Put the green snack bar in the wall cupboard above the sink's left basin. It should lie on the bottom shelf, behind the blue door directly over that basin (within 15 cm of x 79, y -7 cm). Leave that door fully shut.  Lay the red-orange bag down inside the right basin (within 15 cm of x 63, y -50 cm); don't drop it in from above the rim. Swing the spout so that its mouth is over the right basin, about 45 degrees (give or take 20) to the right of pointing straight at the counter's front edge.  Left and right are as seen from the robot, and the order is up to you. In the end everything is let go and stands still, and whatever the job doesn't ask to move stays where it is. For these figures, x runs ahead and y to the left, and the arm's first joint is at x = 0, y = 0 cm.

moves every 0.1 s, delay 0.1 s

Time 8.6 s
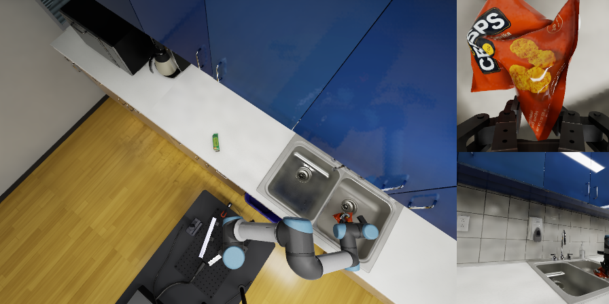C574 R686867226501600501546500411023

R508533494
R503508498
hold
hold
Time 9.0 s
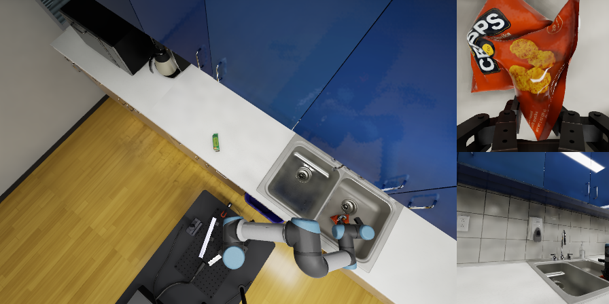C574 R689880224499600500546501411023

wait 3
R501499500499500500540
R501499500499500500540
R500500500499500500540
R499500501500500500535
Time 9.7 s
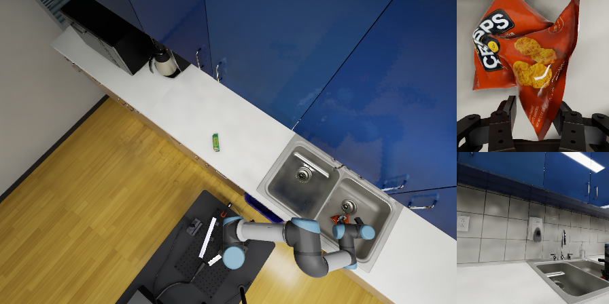C574 R689880224499600499546500411041

R499493502500500500522
R499487502500500500510
R496473506501500498500
R494463509501500497500
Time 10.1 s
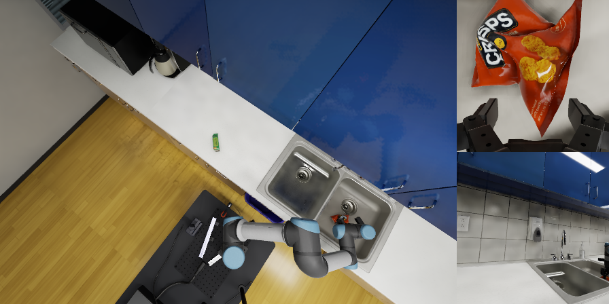C574 R689878224499600500546500411070

R487452519503501494500
R482449525504502492500
R476448533505503490500
R475449535505503489500
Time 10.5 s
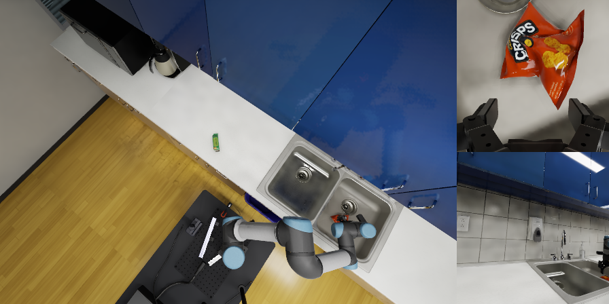C574 R685862231507600503544500410070

R474452538505503489500
R473453539506503488500
R473455541506503488500
R473456542506503487500
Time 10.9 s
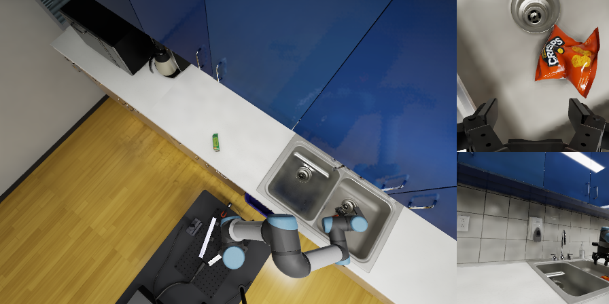C574 R676845244522597509541500409070

R474457543505503487500
R473457543505503487500
R474457543505503487500
R474458543506503487500
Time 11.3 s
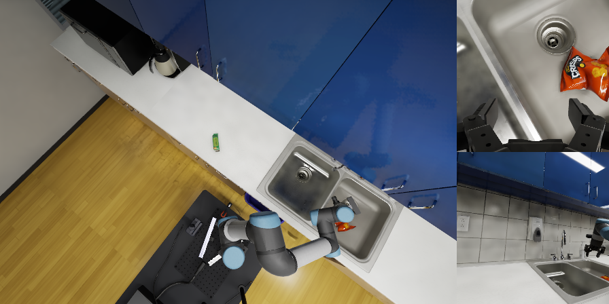C574 R667829260538591515537500407070

R475458544505503487500
R475458544505503487500
R476458545505503487500
R477458545505503486500
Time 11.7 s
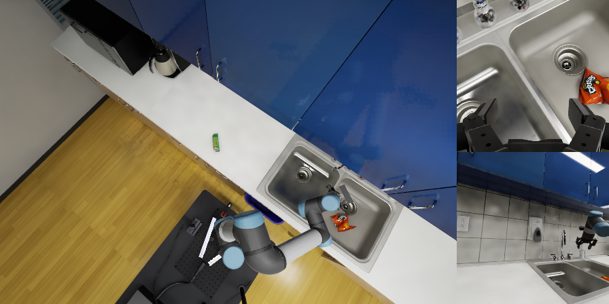C574 R659814276553583519534500406070

R478458545505503486500
R478458545504503486500
R479458545504502487500
R480456546504502487500
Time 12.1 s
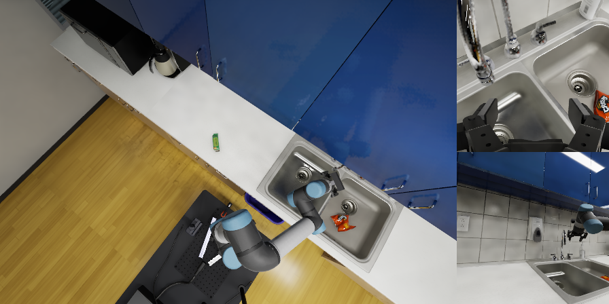C574 R651799292567571521530500405070

R482455545505502487500
R482455546505503486500
R485458543504502487500
R486460542503502488500
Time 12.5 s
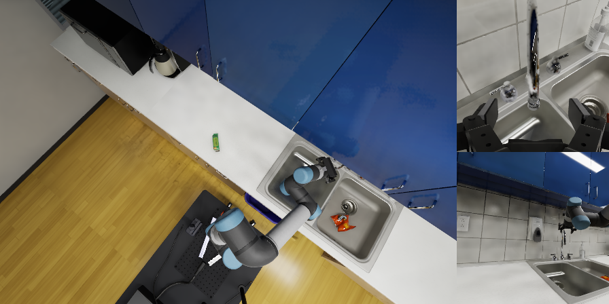C574 R645784309578558522527500404070

R490468533502502491500
R492474527502502493500
R496487514502501496500
R498494506
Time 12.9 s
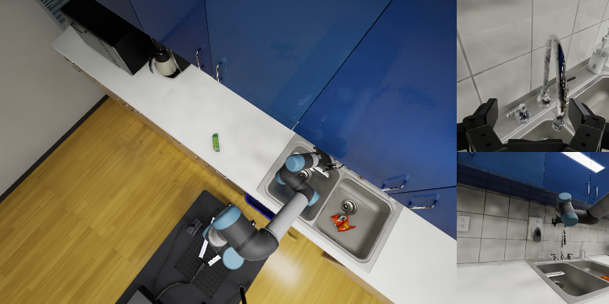C574 R641773320585548522525499403070

hold
hold
hold
R508503503500501500500
R531510512500505500500
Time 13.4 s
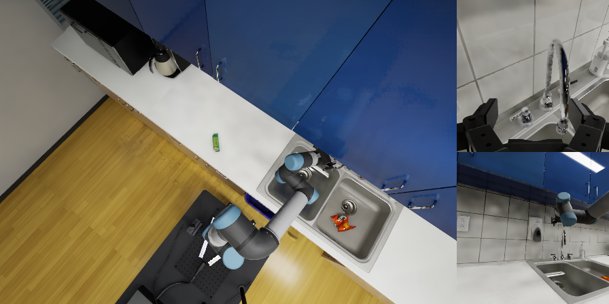C574 R641772321585547522525500403070

R557520521500509500500
R573529525500512500500
R569532522500511500500
R550526514500508500500
